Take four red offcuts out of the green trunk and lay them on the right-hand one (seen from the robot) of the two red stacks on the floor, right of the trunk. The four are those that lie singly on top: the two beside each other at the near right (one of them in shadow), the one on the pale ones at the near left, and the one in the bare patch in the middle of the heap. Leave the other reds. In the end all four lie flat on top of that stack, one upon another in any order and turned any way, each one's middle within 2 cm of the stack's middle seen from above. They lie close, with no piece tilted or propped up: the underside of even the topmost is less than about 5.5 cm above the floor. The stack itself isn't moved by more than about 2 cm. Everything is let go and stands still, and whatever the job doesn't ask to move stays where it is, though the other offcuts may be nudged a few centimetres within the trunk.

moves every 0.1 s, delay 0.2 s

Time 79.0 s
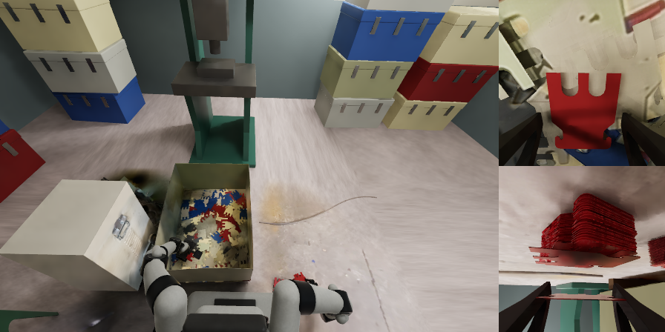C546 R585824329477569568405500468052e583711285 L414824366502600503463504407063e417703312

R497507501 L504503500
R500504502 L504502501
R501502501 L504501500
L504502500
L504501500
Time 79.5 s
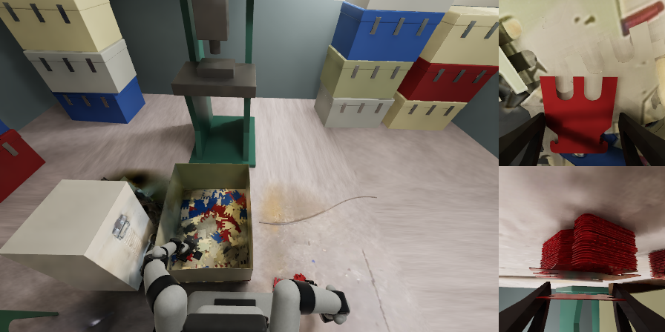C546 R585826329477570567405500467052e582713285 L414825365502600503464503407063e417703312

L504501500
R500500501500500500520 L504501500501500500481
R500500501500500500520 L503501501501500500481
R500500501500500500515 L504501502501500499490
L504501501501500499493
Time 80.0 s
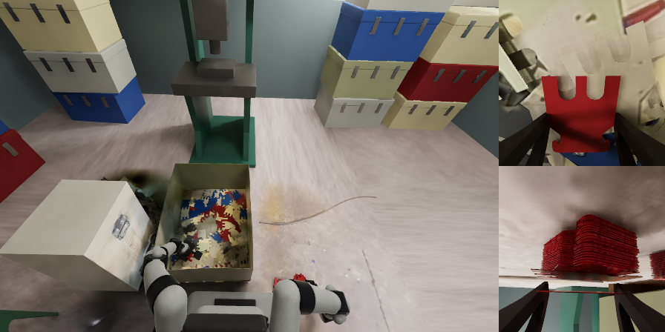C546 R585826329477570567405500467069e582713285 L414824365501600504464504407053e417703312

L505501500500501499493
L504501500500501499492
L504501500
R500495500 L501496501
R500490500 L498490502499501499490
R499490500 L497490502
R504489500 L495487503499500499490
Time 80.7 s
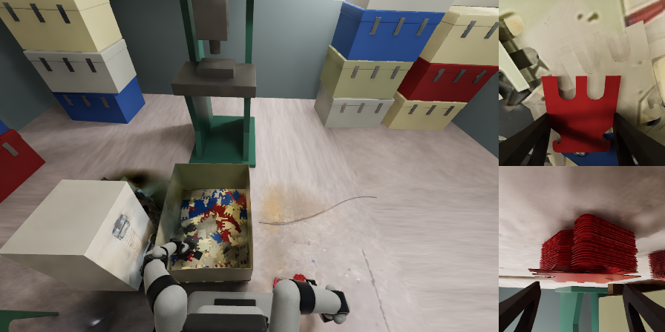C546 R583825329475570567406498466070e583712285 L415824366502600504464504407052e416703312

R503488499 L490486501498500500490
R501491500 L491488501
R502496501 L495493502
R501499499 L499497500
L499498498
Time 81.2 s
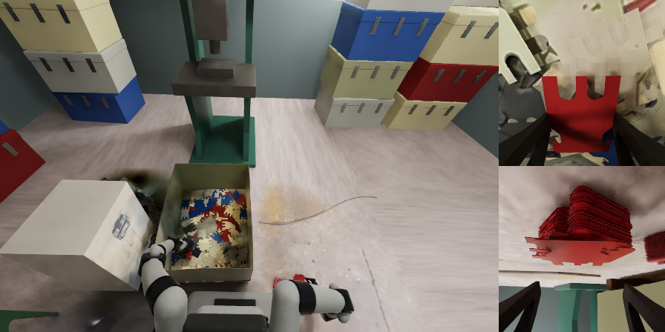C546 R584821330475570567406499466070e584708285 L413820367502600503463503407052e415700312

L499498499
R500500498 L499498499
L499498500
L498498500
hold
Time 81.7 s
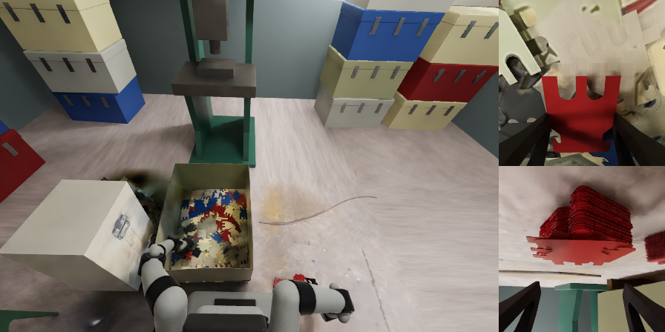C546 R584821329476570567406499467070e584708285 L413820367503600502463503407052e415700312

hold
hold
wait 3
L511492510500500498490e503497503
L539469535501502495490e511486511
L576434565503506492490e522469520
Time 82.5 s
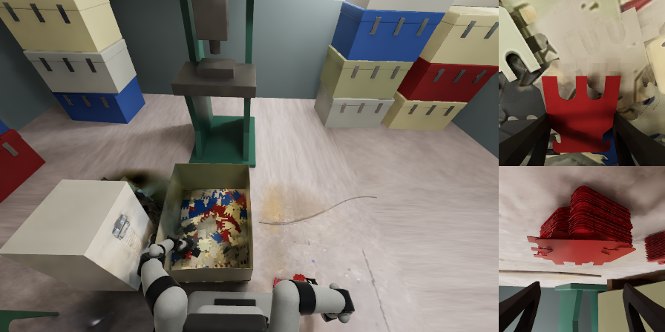C546 R584821329476570567406499467070e585708285 L413819366503600501463502407052e416697313

L567445556505507493490e519475516
L590424559505510492490e525467517
L610400547501515493490e534455517
L580422536502511495490e526465512
L603402532505516493490e534457510
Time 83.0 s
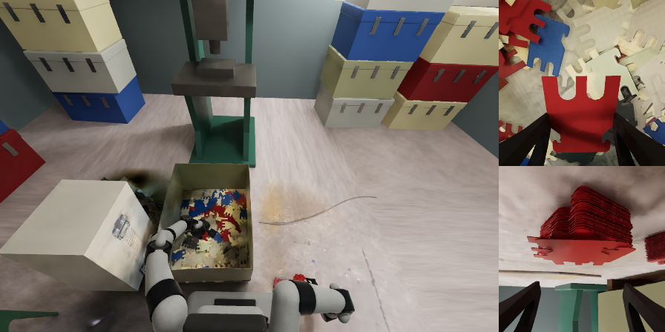C546 R584821329476570567406499467070e585708285 L447788388513599498453504412052e425684319

L608398502499520497490e539453504
L575427499500515499490e528466502
L581424493503517499490e531466499
L564441477499515503490e528470496
L549452480499512503490e523475495
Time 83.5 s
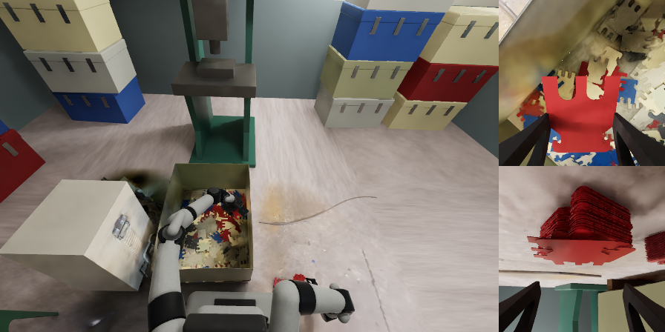C546 R584821329476570567406499467070e585708285 L493744394521598497431512428052e440665321

L531473491501507500490e514488497
L508496497
L496505501
L497503502
L500502501
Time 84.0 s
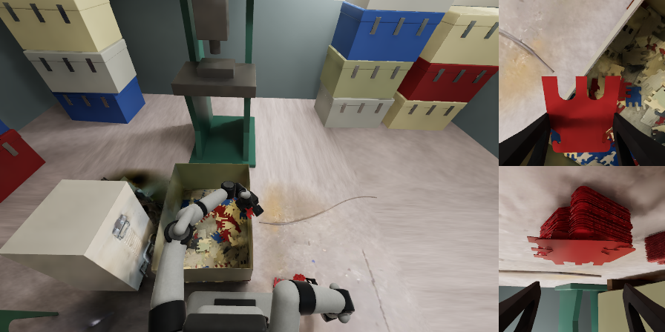C546 R584821329476570567406499467070e585708285 L506731388517598494423510437052e447658320

L500502501
L500502501
hold
hold
hold
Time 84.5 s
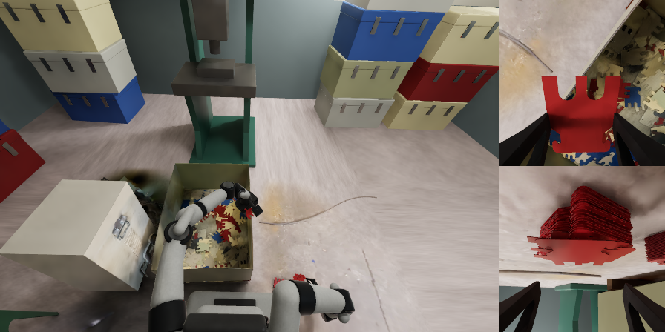C546 R584821329476570567406499467070e585707285 L506732388518598494423510437052e446658320

hold
R498497505e500498501
R493490519501501501500e501491504
R485478539502502503500e502482508
R477463557504502504500e503472511
R468446572506501504500e503462512
R459431577506499504500e503455511
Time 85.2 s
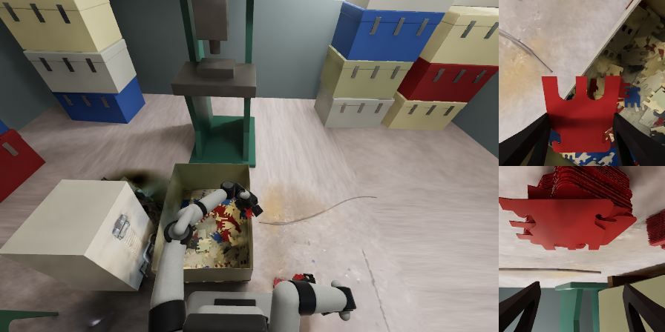C546 R577815341474569568405496468070e585700287 L506732388518598494423510437052e446658320

R450417576506496503500e501449508
R441404569506493502500e500446503
R435395557507491501500e498445497
R432392540508488499500e497447492
R433395522508487497500e495450487
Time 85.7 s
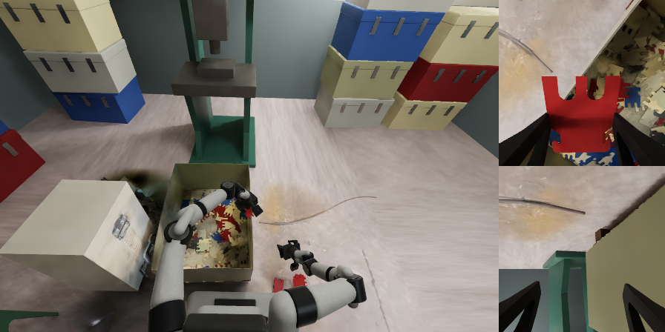C546 R549773374465562570409494459070e586677290 L506732388518598494423510437052e446658320

R439404507507487494500e495455484
R447417496507487493500e495462483
R457433490507489493500e495470483
R470453488505493494500e496479486
R484473492503496496500e498488491
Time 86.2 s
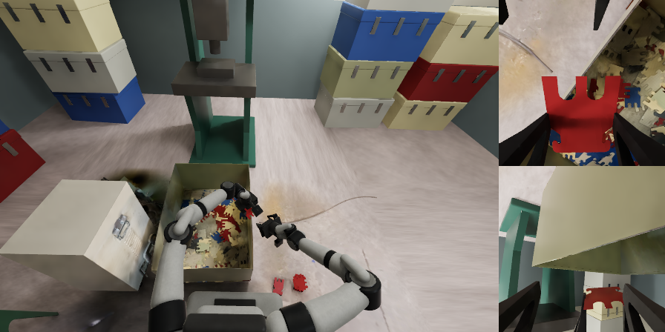C546 R519729377454557568421508439070e584657284 L506732388518598494423510437052e446658320

R495489497e499495496
R501498500
hold
hold
hold
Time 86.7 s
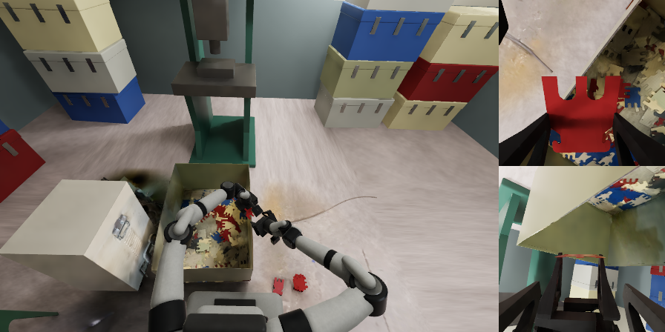C546 R515722374453557567424512437070e583653281 L506732388518598494423510437052e446658320

R500500500500500500519 L502496497
R500500500500500500519 L503493494
R500500500500500500511 L504491492
L504490494
L503491495
L502494495
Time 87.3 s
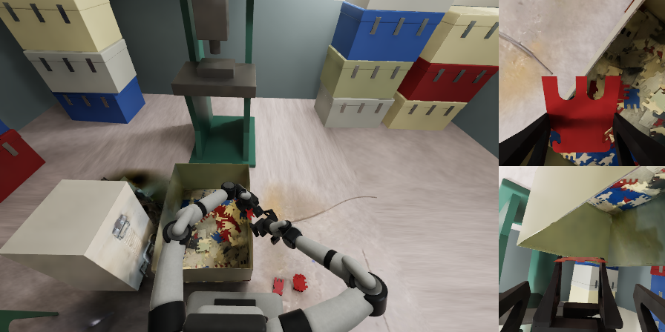C546 R515722374453557567424512437088e583653281 L508730386518598494423510437052e446657319

L502494495
L501494495
L502493495
L502494496
L502494496
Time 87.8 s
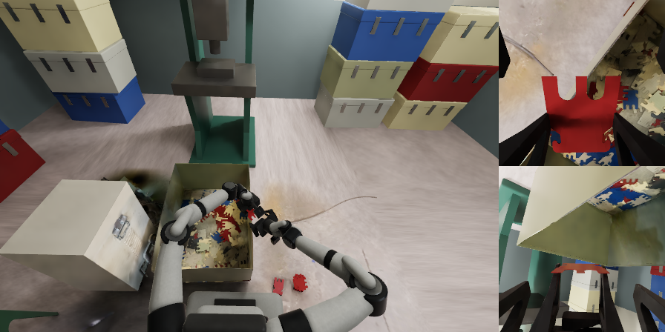C546 R515722374453557567424512437088e583653281 L509727384518598494423510437052e445655318

L501495496
L501495496
L501495496
L502495496
L502495496
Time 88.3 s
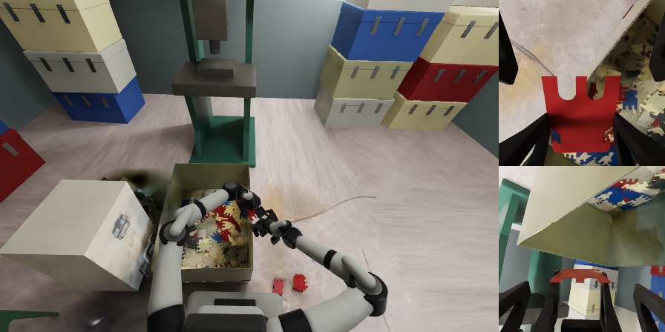C546 R515722374453557567424512437088e583653281 L509726383518598494423510437052e445653318

L501496496
L501496496
L501495496
L501495495
L501496496
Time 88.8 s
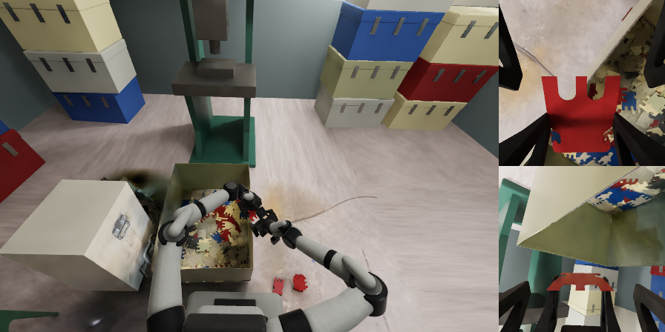C546 R515722374453557567424512437088e583653281 L510724381518598494423510437052e445652317

L500497498
L499498499
hold
hold
hold
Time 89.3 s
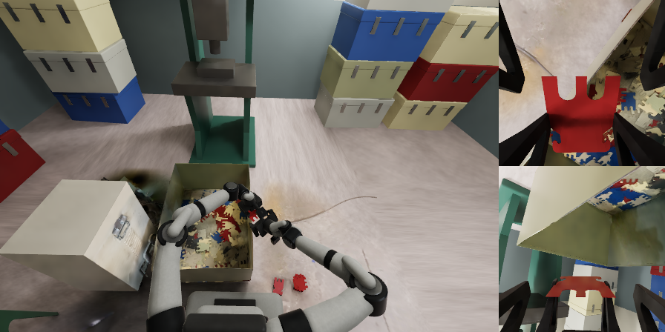C546 R515722374453557567424512437088e583653281 L510723381518598494423510437052e444651316

hold
hold
hold
R500500500500500500460
R500500500500500500460
R500500500500500500469
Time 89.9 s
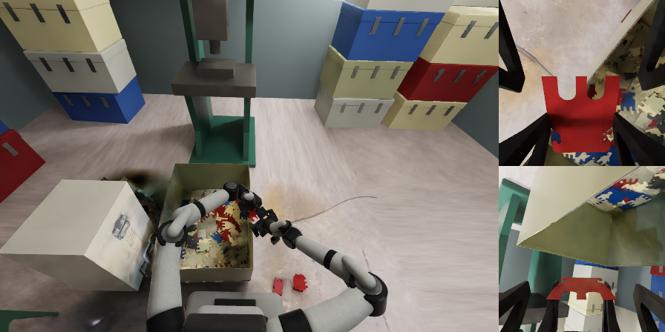C546 R515722374453557567424512437075e583653281 L510723380518598494423510437052e444651316

R500500500500500500489
R500500500500500500491
R500500500500500500491
R500500500500500500491
L500500500501500500519
L500500500501500500519
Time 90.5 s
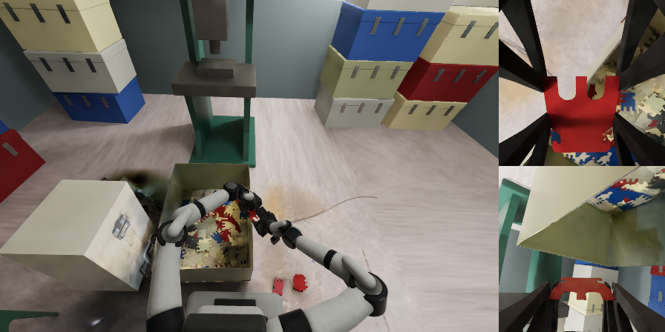C546 R515722374453557567424512437053e583653281 L510723380518598494423510437052e444651316

L501500500500500500514
hold
hold
hold
hold
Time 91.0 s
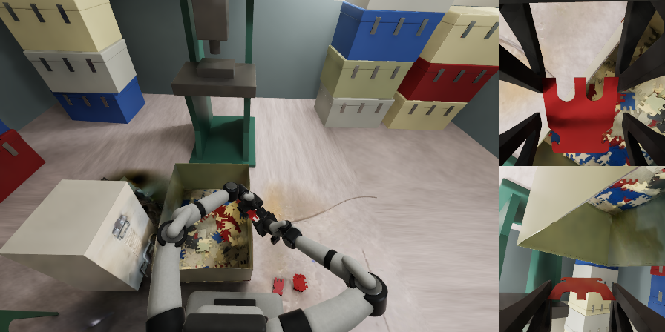C546 R515722374453557567424512437053e583653281 L510723380517598494423510437069e444650316

L499498501
L499496501
L499495500
L499495499
L499493500
L499493500
L500492500
L499492500
L499492501
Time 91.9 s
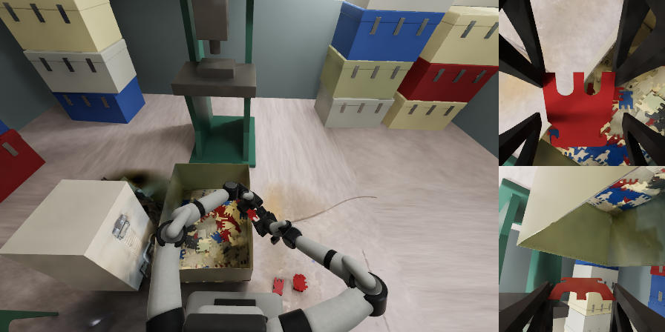C546 R515722374453557567424512437053e583653281 L510721380517598494423509436069e444650316

L499493501
L499493500
L499492500
L500493500
L501496499
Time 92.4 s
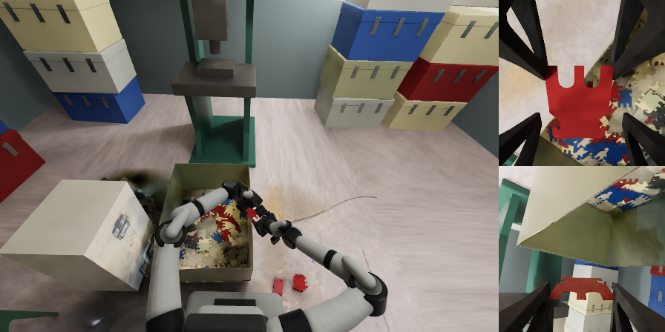C546 R515722374453557567424512437053e583653281 L509719381517598494424509436069e444649315

L501497499
L501497499
L501498499
L501498499
L501498499
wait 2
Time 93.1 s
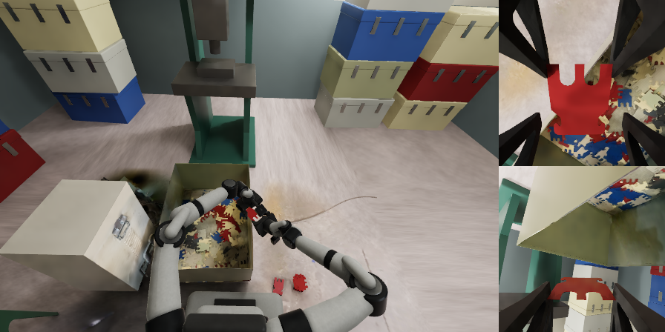C546 R515722374453557567424512437053e583653281 L509718381517598494424509436069e444649315

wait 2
R503503502e500501501
R510512506499503502490e502506504
R522526511498506505490e504513507
R534543513496508507490e506521510
R546558511496510507490e507528512
R552572503495511507490e508534511
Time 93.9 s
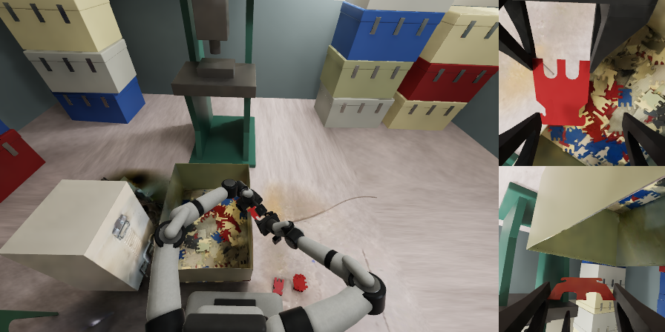C546 R523729379456555571418508443053e584658283 L509718381517598494424509436069e444649315

R559583492495511506490e508539510
R564592480494511505490e508543507
R565596465494510503490e507546504
R562594450495509501490e506547500
R557589437494506499490e504546496
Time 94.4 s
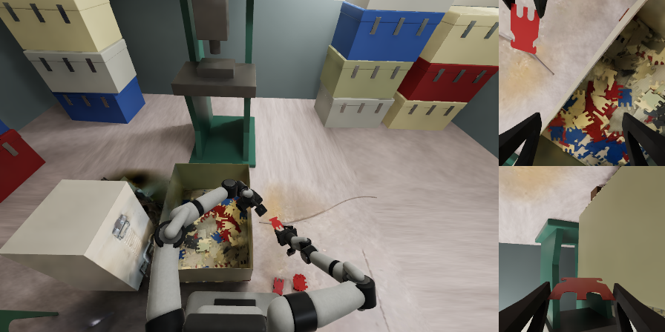C546 R555768376467555577408497462053e588675286 L509718381517598494424509436069e444649315

R551581428494504499490e503545492
R543570423495502498490e502542489
R534559422495500497490e500538487
R525547426495498498490e499532487
R517534438496497499490e499526488
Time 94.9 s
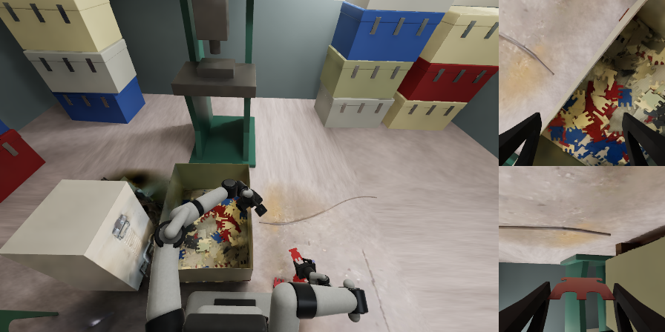C546 R582804342476562575405500470053e589695283 L509718381517598494424509436069e444649315

R510524452496497499490e499519490
R503514471498498500490e499511494
R499505488e499505497
R497502497
R497501499
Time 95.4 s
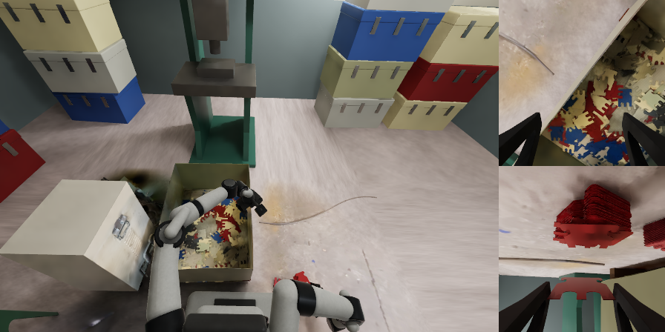C546 R588815322477566572405500468053e589704279 L509718381517598494424509436069e444649315

R497500500
R498499501
R498500500
hold
hold
hold
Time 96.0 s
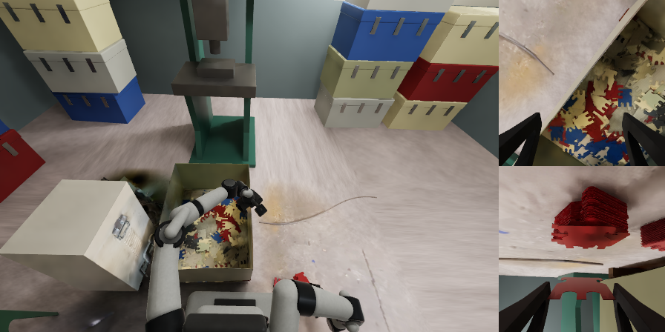C546 R588815323476565572405500468053e589705279 L509718381517598494424509436069e444649315

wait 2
R500506500
R499512500
R498510499
R497511498
R500512500
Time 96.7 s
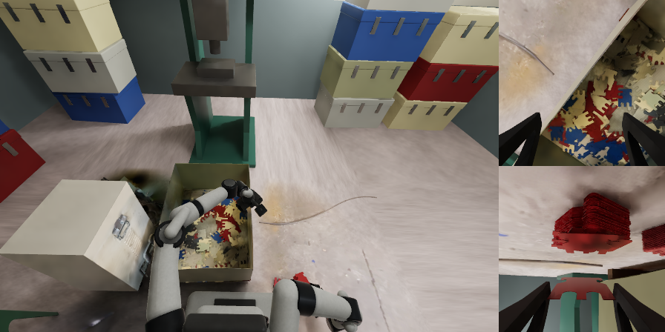C546 R587818322475565571406500467053e588708279 L509718381517598494424509436069e444649315

R500510500
R498509499
R500509500
R501507501
R499505499
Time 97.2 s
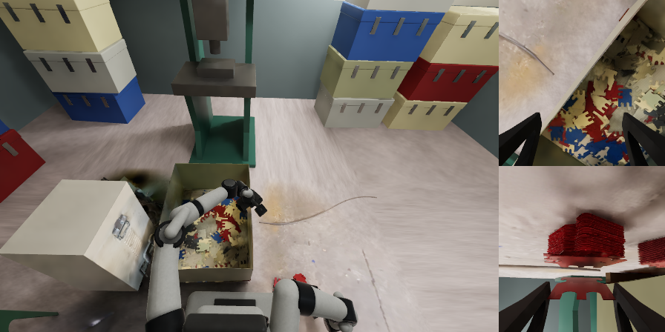C546 R587823323475565571406500466053e586712279 L509718381517598494424509436069e444649315

R500503499499500500519
R502501500499500500519
R502500501500501500514
R502500501
R502500501
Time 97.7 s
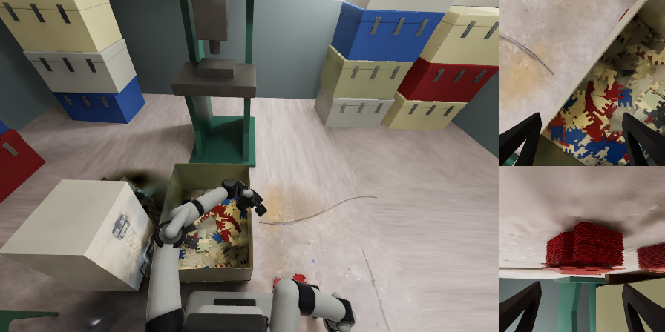C546 R587824322474565571406499466070e585714279 L509718381517598494424509436069e444649315

R502501500
hold
R501495500
R501489500
R499485501
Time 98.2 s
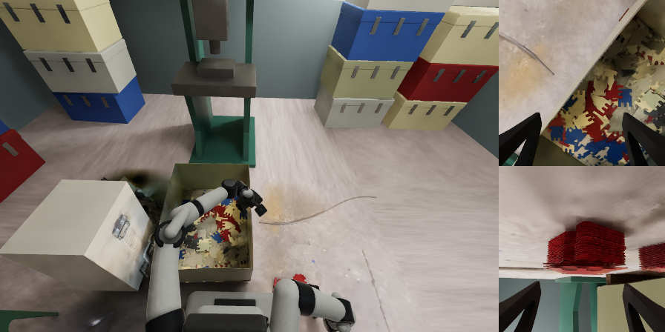C546 R587824322474565571406499466070e586713279 L509718381517598494424509436069e444649315

R505483502
R505484500
R503485496
R502485495
R503485496
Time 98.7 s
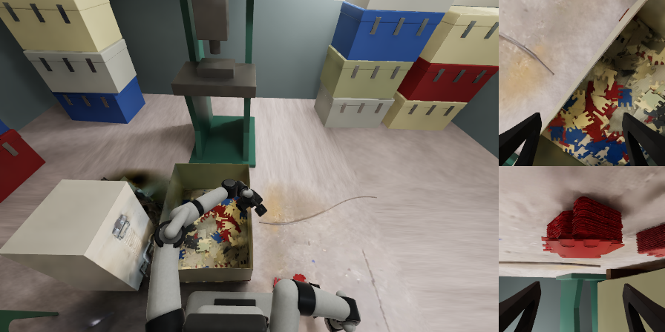C546 R586817322474565571406498467070e588707279 L509718381517598494424509436069e444649315

R503484497
R503484497
R502489498
R502495501
R499498501
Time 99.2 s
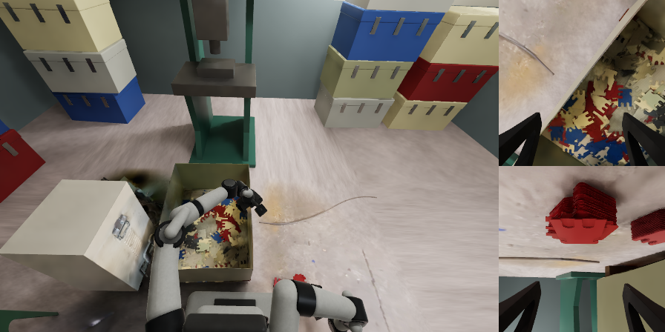C546 R588811320474566571406499467070e590701278 L509718381517598494424509436069e444649315

R498498500
R498498500
R498499500
R500499500
hold
hold
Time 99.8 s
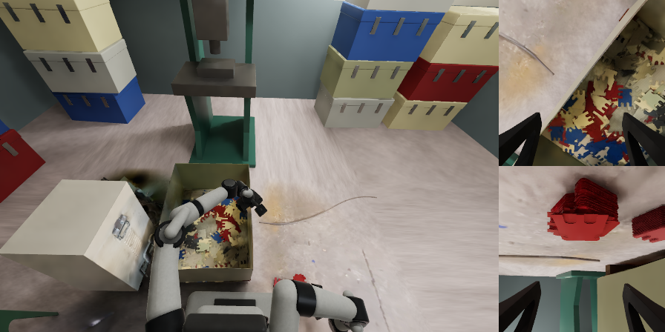C546 R587811320474565571406499467070e590700278 L509718381517598494424509436069e444649315

hold
hold
hold
hold
hold
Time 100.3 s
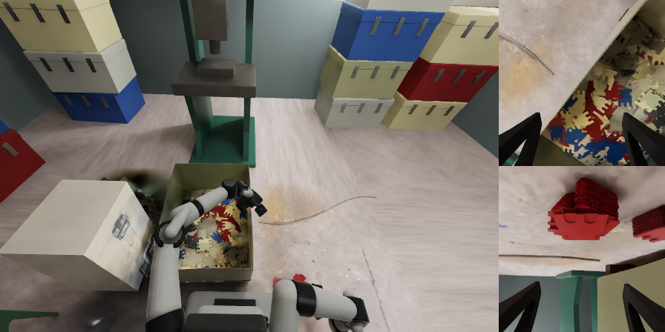C546 R587811320474565571406499467070e590700278 L509718381517598494424509436069e444649315

hold
hold
hold
hold
hold
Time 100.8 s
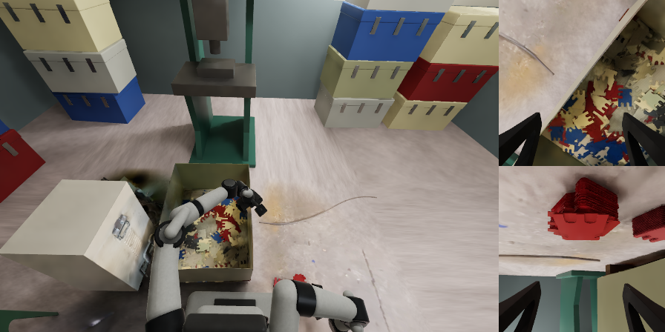C546 R587811320474565571406499467070e590700278 L509718381517598494424509436069e444649315

done
